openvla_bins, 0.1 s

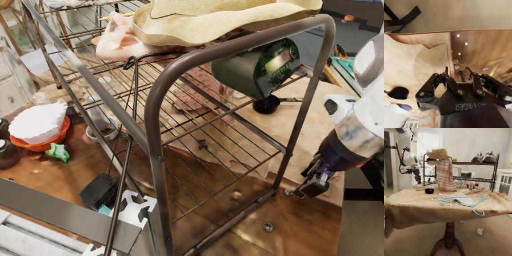R 250 124 553, -21 63 74, -56 55 -62, 53. Camera 496, 0 -77 -64

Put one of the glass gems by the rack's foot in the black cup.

128 131 130 128 128 128 160
